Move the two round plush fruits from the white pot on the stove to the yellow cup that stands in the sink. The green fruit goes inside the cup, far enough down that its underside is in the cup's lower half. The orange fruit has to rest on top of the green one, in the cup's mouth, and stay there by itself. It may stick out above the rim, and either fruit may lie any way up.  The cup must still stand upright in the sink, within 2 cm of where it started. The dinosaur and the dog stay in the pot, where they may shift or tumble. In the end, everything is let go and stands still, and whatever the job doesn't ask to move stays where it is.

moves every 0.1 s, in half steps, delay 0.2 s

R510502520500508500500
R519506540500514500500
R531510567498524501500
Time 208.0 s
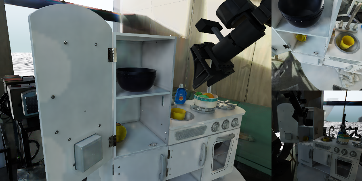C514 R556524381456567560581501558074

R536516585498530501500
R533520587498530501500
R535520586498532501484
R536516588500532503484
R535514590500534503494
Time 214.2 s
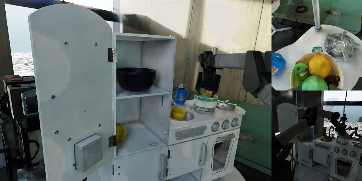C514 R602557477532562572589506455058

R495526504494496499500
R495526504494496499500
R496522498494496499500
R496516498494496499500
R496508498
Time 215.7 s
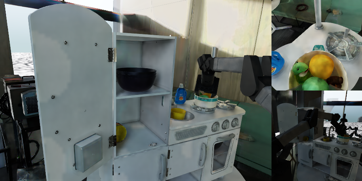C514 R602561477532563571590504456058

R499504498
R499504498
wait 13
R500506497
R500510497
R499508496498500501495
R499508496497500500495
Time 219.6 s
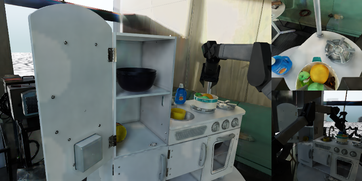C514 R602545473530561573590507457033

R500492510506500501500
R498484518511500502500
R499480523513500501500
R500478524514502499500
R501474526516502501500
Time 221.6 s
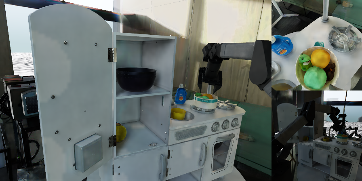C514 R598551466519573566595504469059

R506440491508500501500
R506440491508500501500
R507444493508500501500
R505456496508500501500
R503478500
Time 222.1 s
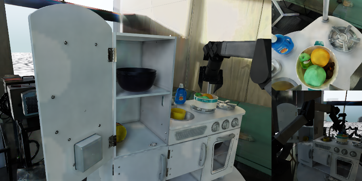C514 R599544464518571568595505469059

hold
R497520502
R497522502
R497522502
R497522502
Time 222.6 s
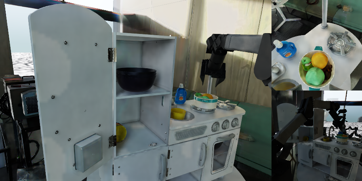C514 R599540464518569570595507469059

R497522502
R497522502
R498522501
R498520501
R498520501
R498510504
R498504501
hold
R500494503
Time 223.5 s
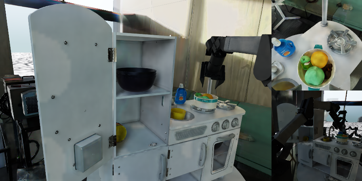C514 R599544464518571568595506469059

R501494502
R500494500
R500506517506502501500
R501520536510504500500
R503538545510504500500
R504554546507504500500
R506540533504504499500
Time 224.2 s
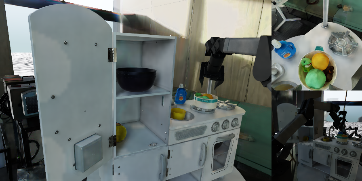C514 R599545468518568571595507469059

R506532523502504499500
R507522517
R506508515504504499500
R508510511502504499500
R507520507
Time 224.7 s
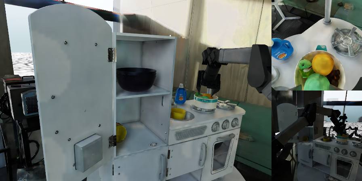C514 R599555471518569570595507469059

R508524504496504498500
R510518503
R508516501
R510512500
R509510499499504498500
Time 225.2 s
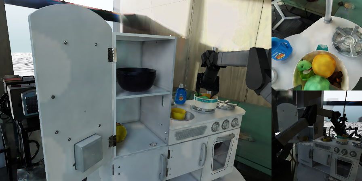C514 R599559472518570569595506469059

R509514499496504498500
R509514499496504498500
R509514499496504498500
R508510494496504498500
R508506494
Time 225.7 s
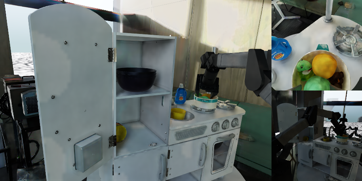C514 R599561473518570569595506469059

R508504494
R508504494
R508504494
R508504494
R506504495
R506504495
R505504496
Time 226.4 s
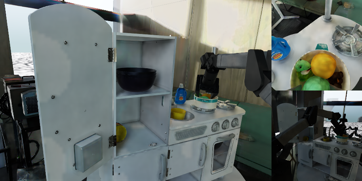C514 R599561473519570568595505468059

R503502498
hold
hold
hold
hold
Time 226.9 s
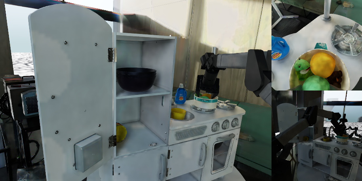C514 R600561472520571568594505467057

R502506499497500500495
R502508499497500500495
R500510500497500500495
R497510500
R497510500
R497510500
R497510500
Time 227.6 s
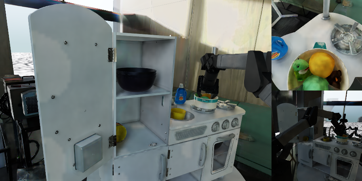C514 R600562472520572567594504467051

R497512500
R497510500500500500495
R497510500500500500495
R497510500500500500490
R498508497497500500495
R496506495497498500490
R496506495497498500495
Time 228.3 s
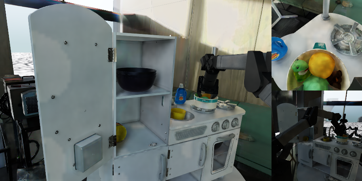C514 R600562473521571567594505466048

R496506495497498500495
R496506495497498500495
R496506495497498500505
R498506494
R496506495
R496506495
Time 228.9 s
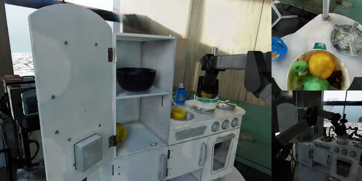C514 R600563473521571568594505466047

R496506495
R496506495
R496506495
R496482495501498502500
R498458497506498501500
R496418495511498502500
R496378495520498503500
R497336492527498503500
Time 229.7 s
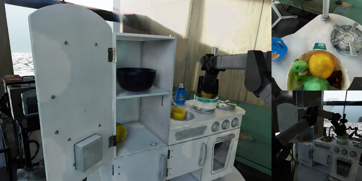C514 R600562473521571568594505466047

R496342498530498503500
R497316502538498505500
R496348505532498504500
R496342501535498504500
R495330496537498503500
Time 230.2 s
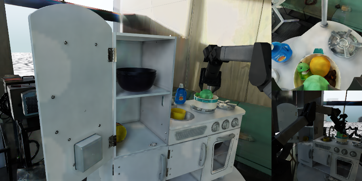C514 R600546470520566572594507467047

R496348498534498503500
R482344496534492503500
R470350492531486502500
R440376489524474500500
R416396486518464497500
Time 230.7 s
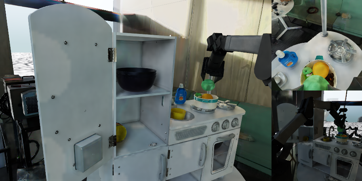C514 R600535469519561577595510469047

R399422486515458497500
R394444490512456496500
R414454493510462497500
R428468500509466496500
R434482504509468496500
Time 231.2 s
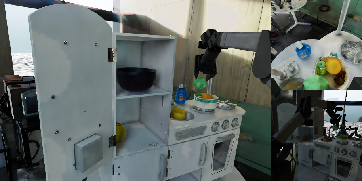C514 R585536466504564577599507489047

R432502505506468495500
R426524504504466495500
R423532506502466496500
R422538512505466496500
R441520518509474499500
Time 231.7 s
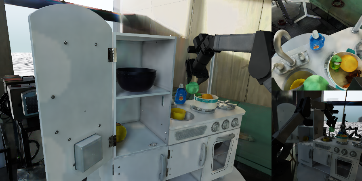C514 R573544463493569572600502508047

R446524514507476500500
R444524515507476500500
R444526515507476500500
R443540514504476499500
R449548512503480500500
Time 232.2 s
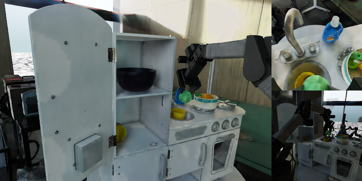C514 R567554461487573567598500519047

R462528515506484501500
R473522517507490503500
R479512522510492503500
R479498525511494505500
R479502525510494503500
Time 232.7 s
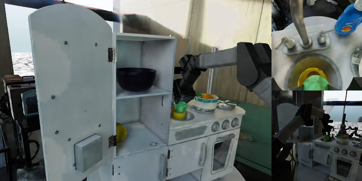C514 R563567459484578560596500526047

R480502524510496503500
R480498524510496503500
R479486525512496503500
R480482527514496505500
R480482527514496505500
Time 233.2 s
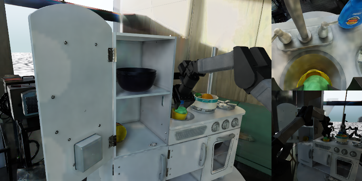C514 R563574458485581557596500527047

R480484527512496503500
R480488524512496503500
R480490524511496505500
R480482527514496505500
R480476527514496505500
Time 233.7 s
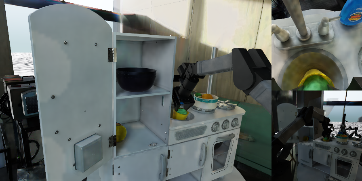C514 R563576458485582555596500527047

R480474527514496505500
R480474527514496505500
R480472527515496504500
R480470527515496504500
R480470527514496505500
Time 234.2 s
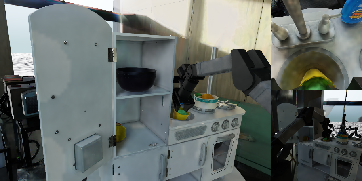C514 R563577458485582555596500527047

R484474522512496503500
R492482516510498503500
R498494504
hold
R504500495
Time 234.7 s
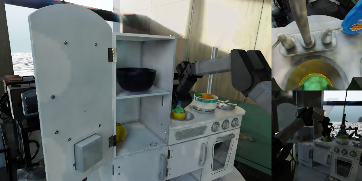C514 R560573462482577561596500529046

R504502492
R503498493
R504496495
R502488499
R503488500
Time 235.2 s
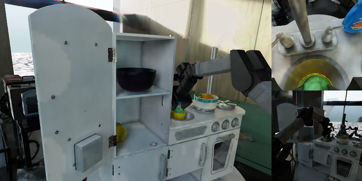C514 R560575461482578560596500529046

R503488500
R501488502
R500488500
R500488500
R501488502
R501488502
R500490500
R500492500
R500494500
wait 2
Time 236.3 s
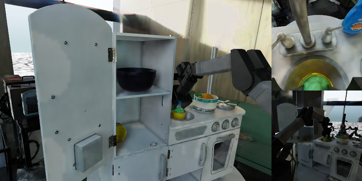C514 R560574461482578560596500529046

hold
hold
hold
hold
R498498501500500500514
R500498500500500500514
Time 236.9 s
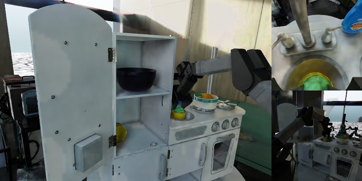C514 R560574461482578560596500529048

R500498503500500500509
R501502502
hold
R500508500
R499508498
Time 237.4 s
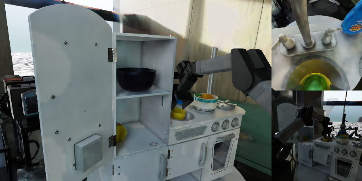C514 R560572461482578560596500529060

R498482501504500502500
R498458504507500503500
R499414506516500506500
R497374507523500508500
R499342506529500509500
R501334504530500511500
R521364502525510507500
R538396502518518504500
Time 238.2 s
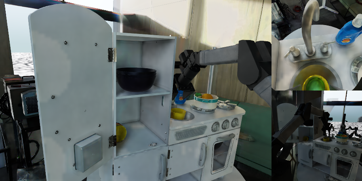C514 R560549462479567571596500529060

R563440506507532500500
R589468510500544497500
R583488509496540498500
R592510508493544497500
R596528507489548495500
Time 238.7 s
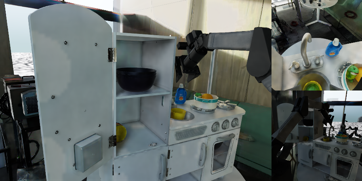C514 R569534464489561579599500514060

R574532503489538495500
R580538509490540497500
R584558511488544497500
R573568509486538495500
R573576509486538495500
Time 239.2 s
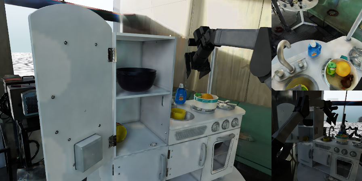C514 R582532465507561579600500491060

R566576506485534496500
R561574506488532497500
R556572506488530497500
R547566503488524497500
R541564502488522497500
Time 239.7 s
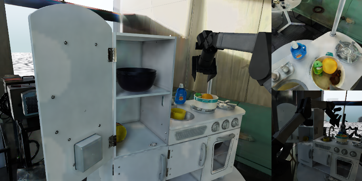C514 R591536466520562576597499476060

R536560501489518498500
R534556503490518497500
R534552503490516497500
R534554503490516497500
R534556503490516497500
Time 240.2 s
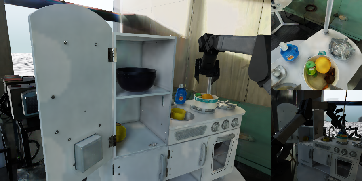C514 R595538467526563573595498468060

R531556502490514497500
R524554502490512497500
R520552503490508497500
R517552503490508497500
R516550501490506497500
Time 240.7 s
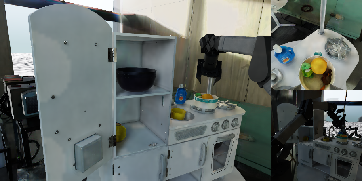C514 R598539467529563572593498464060

R516548501490506497500
R513544501490506497500
R510532500493504497500
R504514499
R500492500
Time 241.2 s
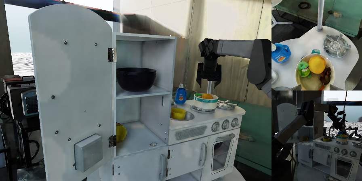C514 R600547467532567568592495462060

R498486501
R498486501
R498486501
R498488501
R498488501
R498488501
R498488501
R498488501
R498488501
R498488501
R497490500
R499490498
